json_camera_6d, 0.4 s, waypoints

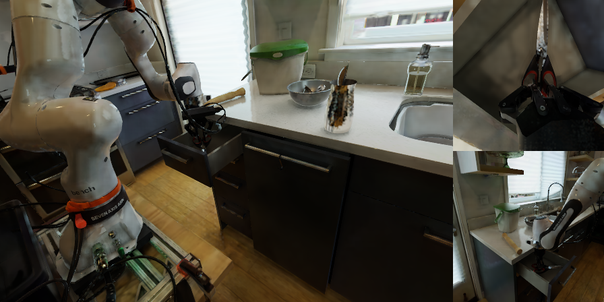R -117 -54 1057, 13 86 50, -98 20 -8, 23. Camera 368, -13 -85 -50
{"arm": {"position": [-0.117, -0.054, 1.057], "rotation": [0.169, 0.475, -0.863, -0.977, 0.195, -0.084], "gripper": 0.023}}

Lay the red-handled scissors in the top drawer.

{"arm": {"position": [-0.117, -0.052, 1.055], "rotation": [0.171, 0.479, -0.861, -0.976, 0.200, -0.082], "gripper": 0.000}}
